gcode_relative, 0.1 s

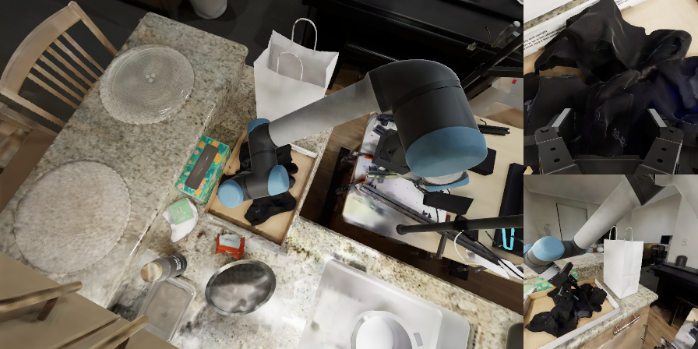R 479 326 -56, -10 -56 -82, -91 39 -16, 63. Camera 374 564 827, 11 -24 -96, -91 -41 0

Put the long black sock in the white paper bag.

G91 G1 X-0.3 Y-0.7 Z-1.0
